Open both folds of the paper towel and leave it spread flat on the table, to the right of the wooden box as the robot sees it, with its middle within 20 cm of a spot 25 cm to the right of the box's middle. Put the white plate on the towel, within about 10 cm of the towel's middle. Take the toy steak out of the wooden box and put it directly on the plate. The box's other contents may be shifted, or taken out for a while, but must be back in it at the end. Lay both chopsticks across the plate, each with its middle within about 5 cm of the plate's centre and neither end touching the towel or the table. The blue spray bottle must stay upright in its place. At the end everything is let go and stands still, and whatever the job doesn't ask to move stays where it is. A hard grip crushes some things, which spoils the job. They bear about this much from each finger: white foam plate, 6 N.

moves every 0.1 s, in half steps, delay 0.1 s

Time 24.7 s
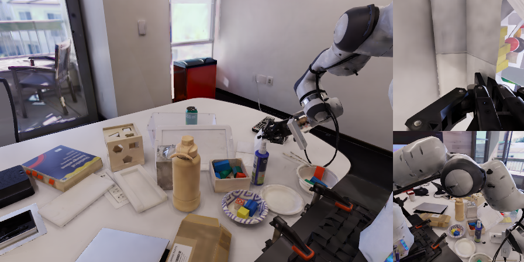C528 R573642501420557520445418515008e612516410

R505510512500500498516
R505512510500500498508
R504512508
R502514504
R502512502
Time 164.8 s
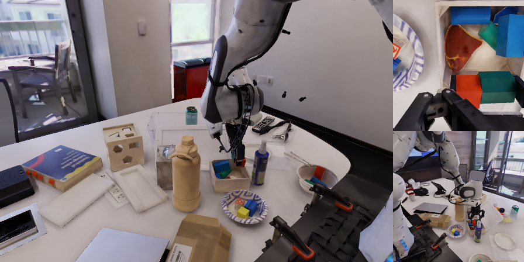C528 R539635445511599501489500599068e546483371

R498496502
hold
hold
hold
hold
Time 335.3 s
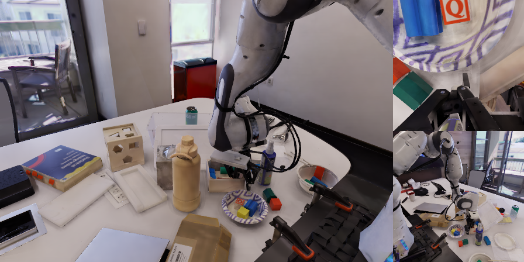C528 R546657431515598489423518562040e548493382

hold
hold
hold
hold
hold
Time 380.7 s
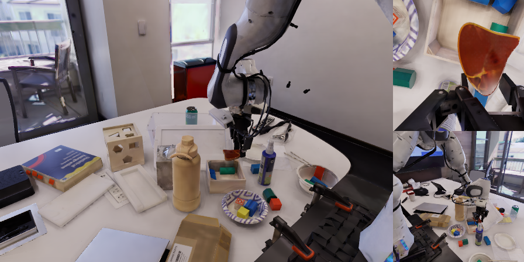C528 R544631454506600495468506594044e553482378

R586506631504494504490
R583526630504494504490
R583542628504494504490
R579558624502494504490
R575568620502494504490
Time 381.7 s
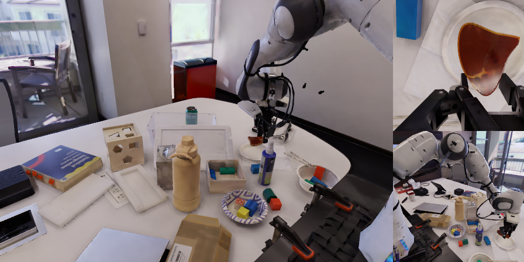C528 R576641494505600500468501595044e568503400

R500590536500494504490
R495574526500494504490
R491560519500494506490
R491544513500496506490
R491532511500498506490
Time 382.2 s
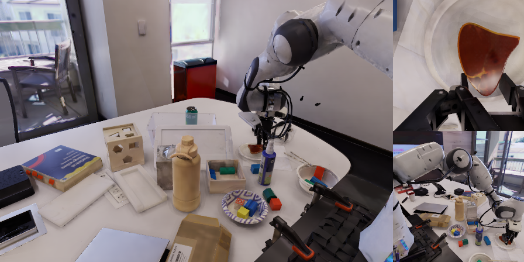C528 R578654498505600500467502594044e570516404

R492520508500498506490
R492516506500498506490
R492514502500498506514
R494514500500498506514
R494514500500500506514
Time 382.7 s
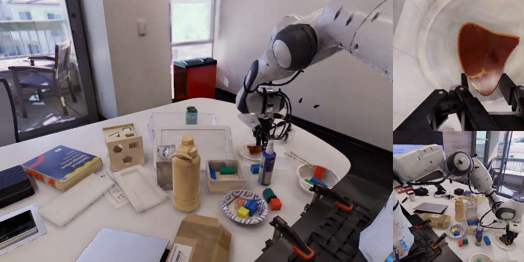C528 R577655499505600501466501594048e571519405

R496512500500498506505
R498510502
R498506502
R498502502
hold
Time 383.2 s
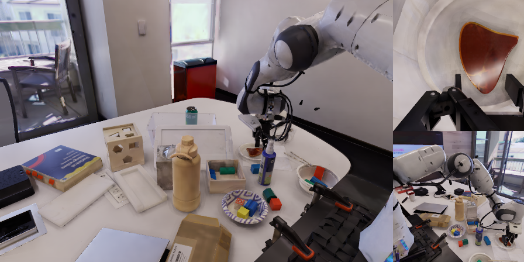C528 R577657499503600500466501594057e572520405

hold
hold
hold
hold
hold
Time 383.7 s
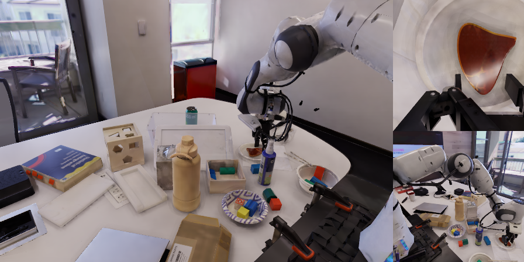C528 R576657499502600500465500594057e572519405

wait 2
R502490498
R500480498
R502454496
R504430494498498500500
R519410485496484500493
R534400472492468502493
R561410450484444505495
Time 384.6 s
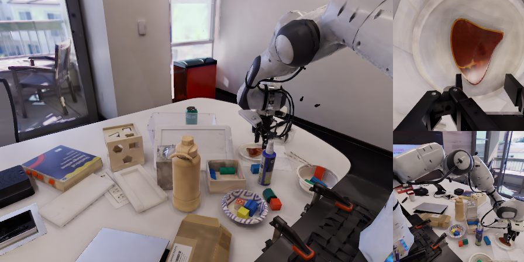C528 R577651502501600503461498592053e573515405

R582424433478424507500
R600440422476406509500
R608450418475396511500
R607454416475390513500
R604454418475386513500
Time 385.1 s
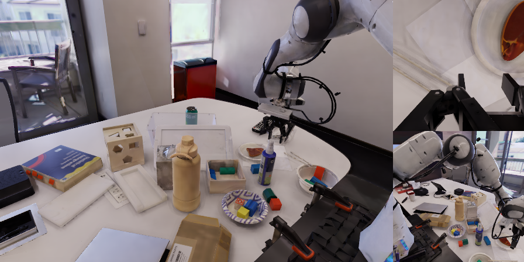C528 R593642494499600494420503560050e583504405

R592456425477394513500
R582458431479404511500
R561462442482426509500
R543468451486444505500
R522472465490466503500
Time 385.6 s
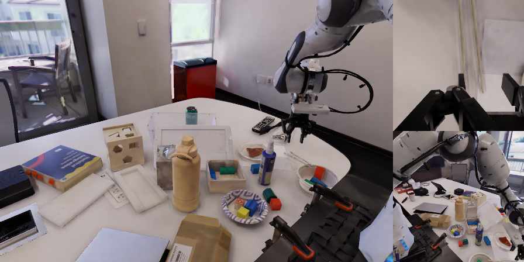C528 R610638485500598483400501504050e595498405

R510476471492482500500
R505478476494492498500
R505480478494496498500
R507480480494498498500
R509480481494498498500
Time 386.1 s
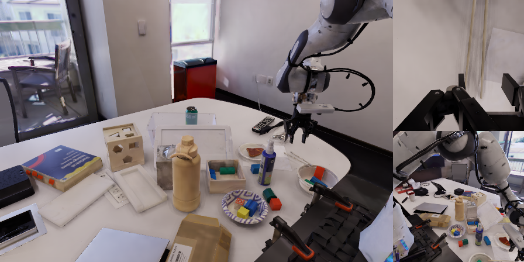C528 R611637483501598481400499493050e596496405

R507480486
R505486490
R504492494
hold
hold
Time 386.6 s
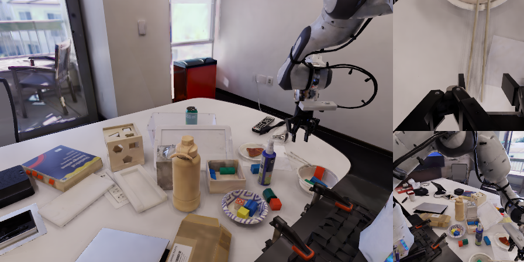C528 R612634481501598479400499492050e597494404

R498506502
R498504502
R500504504
R500504504
R502504504
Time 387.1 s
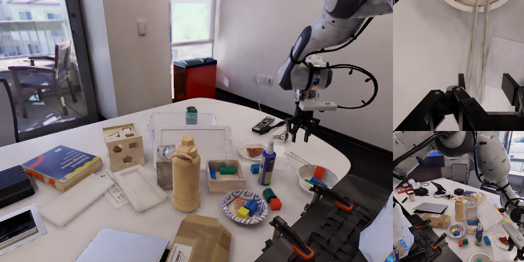C528 R612634481501598478400499492050e597493404

R502504504
R500504504
R500504504
R500512498
R500520494
R499540480498502498500
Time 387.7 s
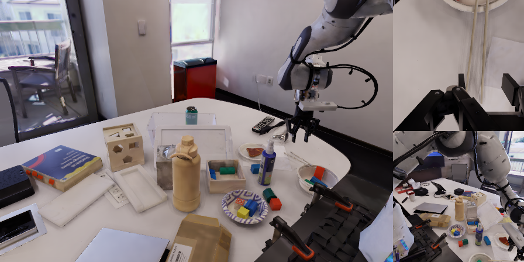C528 R612634480501598478400499493050e597494404

R498556470496504498500
R500572466
R500582466498504500500
R499574474
R499564482
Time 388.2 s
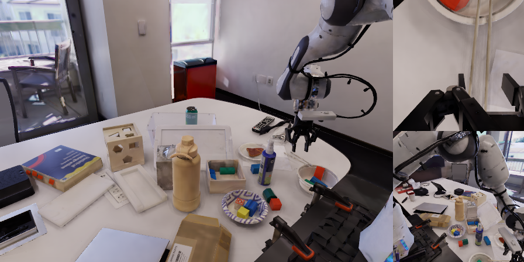C528 R612644474502597474400500494050e597498406

R500546494
R498532500
R498518506
R496510508
R497506510
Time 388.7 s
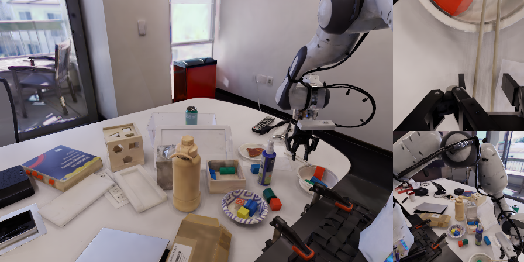C528 R612651471502596474400500494050e597502407

R497506510
R499506510504502502460
R499506510504502502460
R498506508502502502460
R498506506502502502469
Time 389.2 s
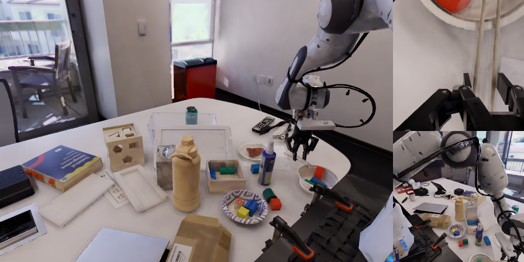C528 R612651472502597475400500495033e597502407

R498504504502500502478
R498502504500500500488
hold
hold
hold
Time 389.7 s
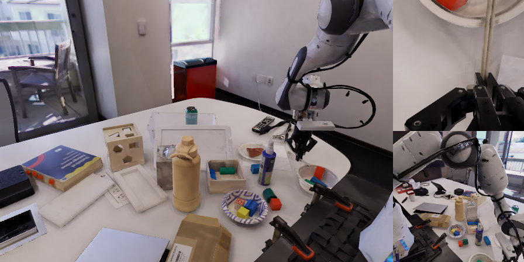C528 R612652473501597476400500496009e597502407

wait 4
R500494496
R500488496
R500472496
R500458498502498500500
R494432498508498500500
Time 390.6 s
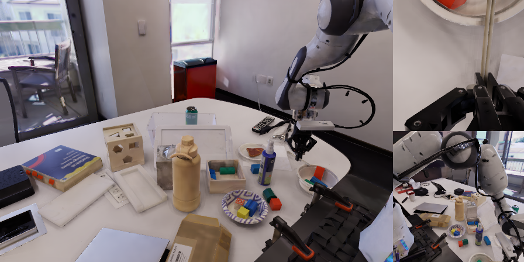C528 R611652473501597475400500496009e597502407

R490408495512498501500
R485394489516498501500
R481392481522498501500
R483408475520498501500
R484426471516498501500
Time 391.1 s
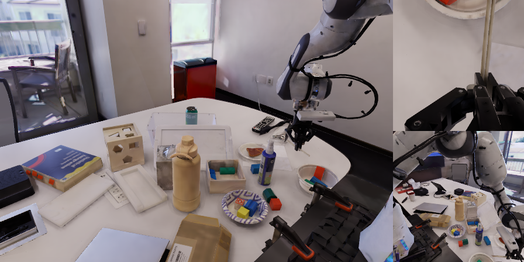C528 R609640477500599483400500496009e596493404

R490450468510498499500
R497466474508498500500
R501478478
R501484482
R501484484
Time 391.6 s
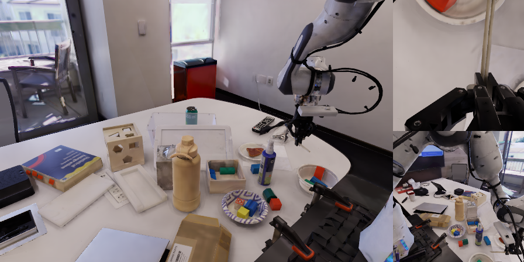C528 R608634475500599487400500496009e596486400

R501482486
R499482486
R499486488
R502492492
R502498496
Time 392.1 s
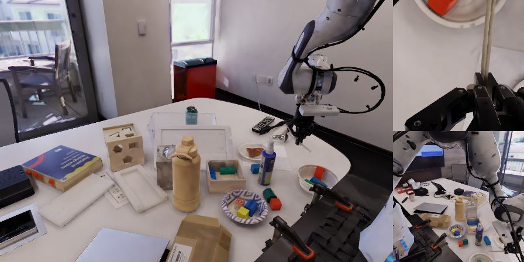C528 R607632473500599489400500495009e596483398

R504504500
R502506504
R502506504
R500506506
R500506506
R500506506
R500506506
R500506506
R500504506
R491508511500496500500
R481508517502492502500
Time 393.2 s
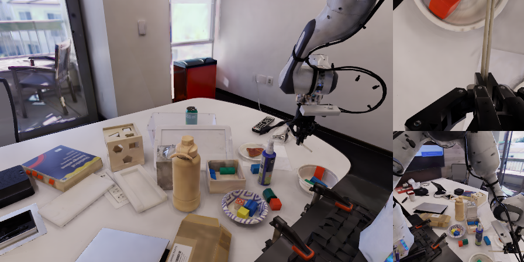C528 R608632472500599489400500495009e595483398

R456516531506482502500
R434522542508474504500
R407530553512464505500
R391534564514456505500
R386538569516452505500
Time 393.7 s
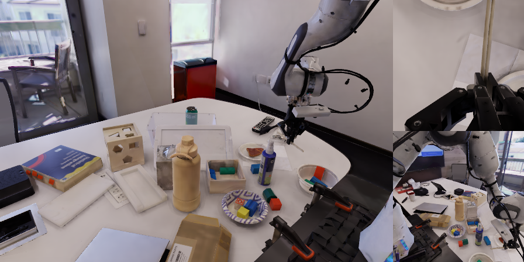C528 R597634478499600494402498481009e593486400

R386540573516448505500
R394544570514452503500
R404546570514454503500
R427554558512464503500
R447560549510472501500
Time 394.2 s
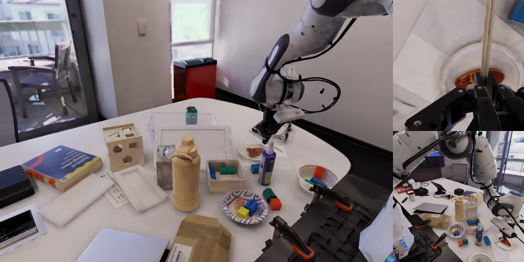C528 R576641489496600503412498453009e588495404

R472566534506482502500
R487566525504490500500
R495556518
R497546514
R497530512
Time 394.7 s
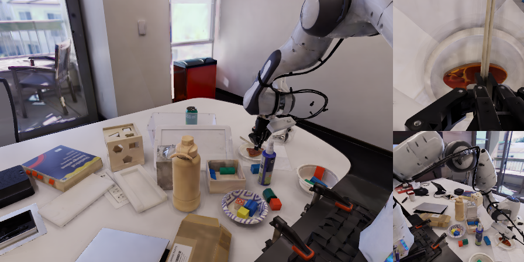C528 R571652492496600506416500445009e586506407

R497516512
R497506510
R499500510
R498498506
R498500504
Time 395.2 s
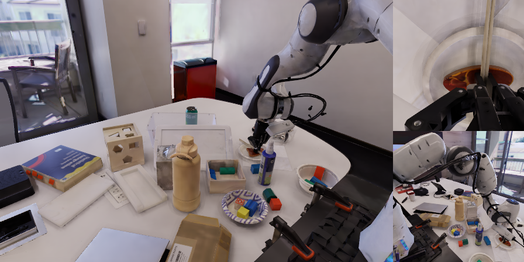C528 R571655493496600506416500445009e586509408

R498500504500498500509
R498500504500500502509
R500500502500500502509
hold
hold
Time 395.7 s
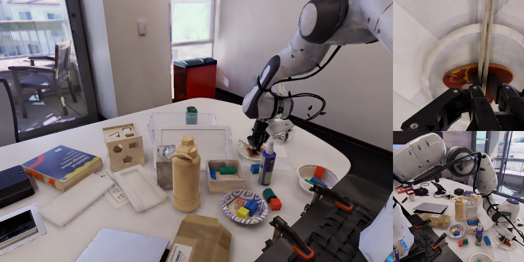C528 R571655494495600507417500444018e587510408

hold
hold
hold
hold
hold
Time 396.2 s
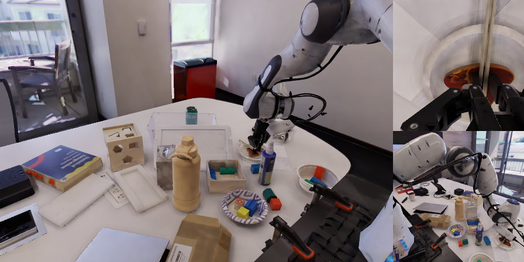C528 R571655494495600507417499444018e588510408

hold
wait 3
R500492500500502500540
R500486500500502500540
R500466498498502498540
R500448496498502498540
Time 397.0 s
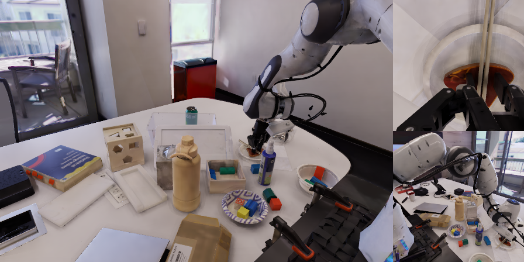C528 R571655494495600507417499445034e587509408

R497426476488510495537
R493412452475518491529
R489410410457532484520
R483410383445544479511
R481434369443550475500
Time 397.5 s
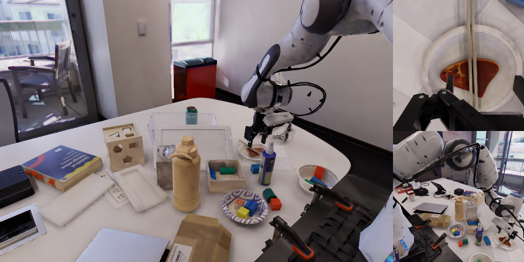C528 R569645488500600492410496457077e584503406

R479458369443550475500
R484492391453542481500
R489518412463534486500
R495528442473524491500
R498532460482518495500
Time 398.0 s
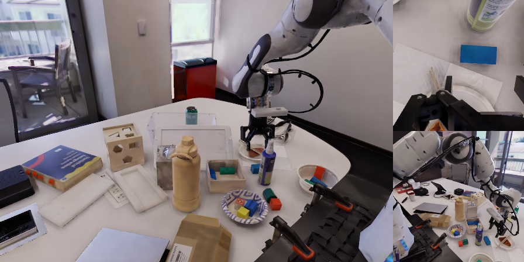C528 R566642469507593464402500481077e579501404

R495520478488512499500
R493506488492508500500
R492496494494504502500
R492490496494504502500
R492488496494504502500
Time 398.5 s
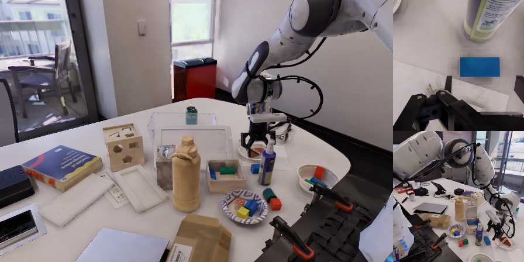C528 R567646467507592461401501484077e578504405

R492490494494502502500
R494494496
R496498496
R498500496
hold
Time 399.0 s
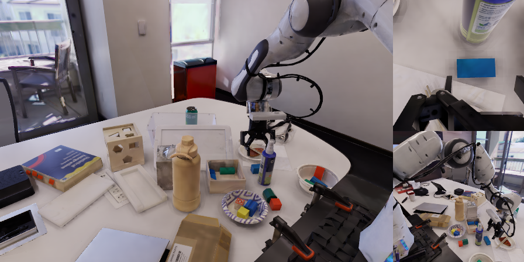C528 R566645466506591459401500486077e578504404

hold
hold
hold
hold
hold
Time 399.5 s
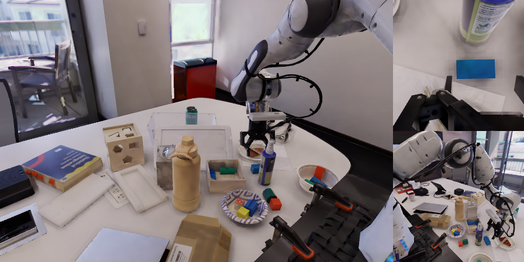C528 R566645466506591459401500486077e578504404

hold
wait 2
R500510498
R502518494
R503540486
R507560482502498500500
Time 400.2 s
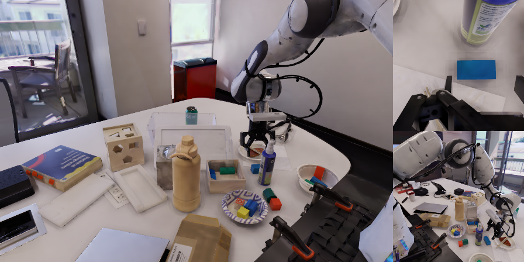C528 R566646465506591458401500485077e578505405

R505566482
R505566482
R501550486
R497534490
R494518496
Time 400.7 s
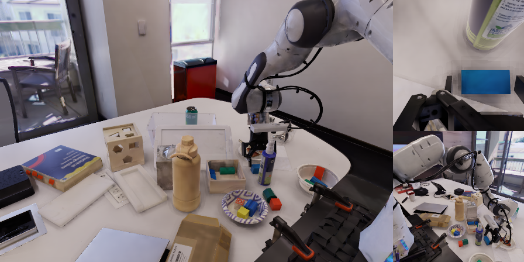C528 R568656461507590458401501484077e577510406

R492508500
R492504502504500504472
R492502502504500502472
R492502502504500502474
R494502498502500502484
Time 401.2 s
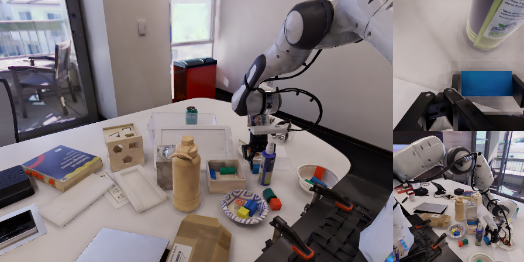C528 R567657461507591459401500484062e577511406

R496502498502500502490
R498502496502500502490
R498502496500500502490
R500502496
R500502496
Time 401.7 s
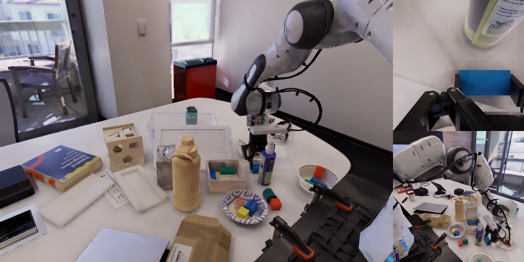C528 R567657462507591459401500484059e577511406

R500502496
R500502496
R500498496
R500492496
R498478500
R496464502
R490438509
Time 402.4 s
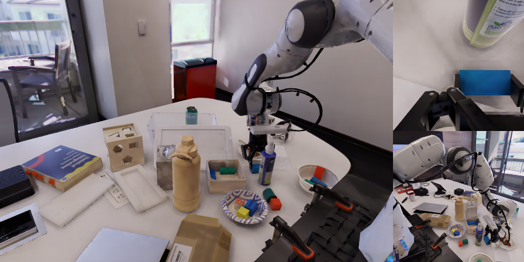C528 R566657462506591459401499484059e578510406

R487414513
R483398515
R480392509
R486408503496500494490
R492426498496500492490
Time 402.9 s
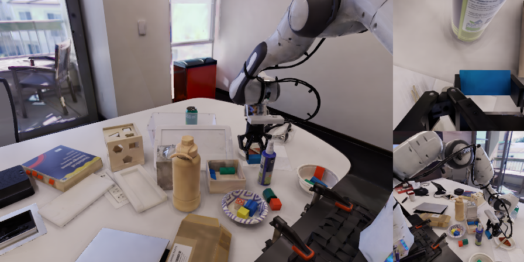C528 R561646465503592461401496483059e578504404

R502450492495502490490
R507466490495502490490
R511476489495502490490
R514478491495504490490
R514478493495504490490
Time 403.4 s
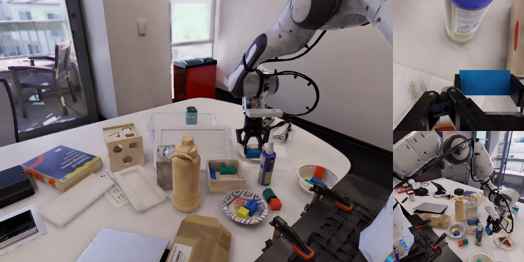C528 R559641466503592461402496482059e577500403

R512476495495504490490
R512478497497502490490
R508484502500500492490
R504490502
hold
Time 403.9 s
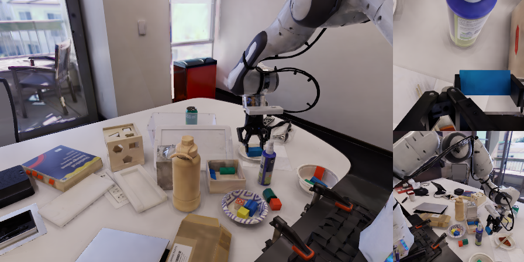C528 R561638465506591460401499484059e577499402

R502504500
R502506500
R502506500
R502506500
R500506502
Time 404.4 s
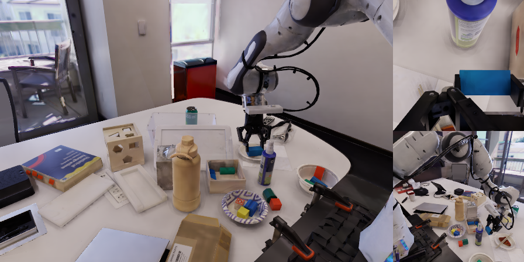C528 R561638465507591460401501484059e576499402

R500504502
R498504502
R498504502
R498504502
R488504497500502502490
R475504489
R446502469500508502490
R417500453500512502490
R394498434502516502490
R383492418502516502490
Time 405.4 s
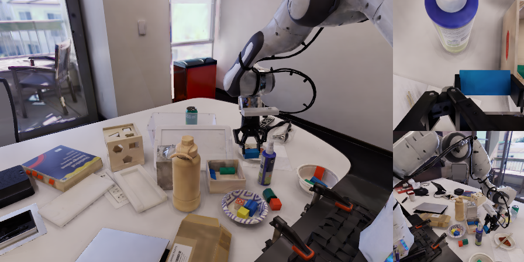C528 R555639461506591458401501486059e574498401

R390488404502514502490
R400484395502512502490
R422490398502510502490
R439496405502508502490
R462512426502508502490
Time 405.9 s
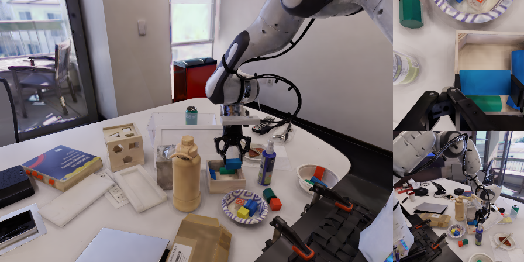C528 R535640444505591458401501490059e567494396

R477526445502508504490
R490534467502508504490
R495540482500506504490
R494540494500506504490
R490538501500506504490
